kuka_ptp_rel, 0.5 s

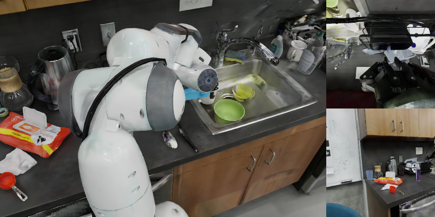R joints 16 14 -50 -120 110 148 -118, 627 -336 209, 88 -6 -48, 8 100 1, 29. Camera -219 35 881, 67 -26 -70, -35 -94 2

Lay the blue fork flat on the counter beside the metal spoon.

PTP_REL {A1 -0.24, A2 -0.04, A3 0.26, A4 -0.01, A5 0.13, A6 0.01, A7 -0.10}
GRIP(28.7)
